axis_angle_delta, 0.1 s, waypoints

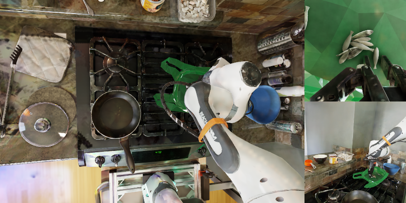R 514 -128 72, 0 0 -100, -18 98 0, 25. Camera 452 209 770, -1 -21 -98, 0 -98 21

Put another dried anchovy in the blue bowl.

position: -0.3 0.0 0.0; rotation: -0.24 -0.57 -0.78 0.2; gripper: 2.5
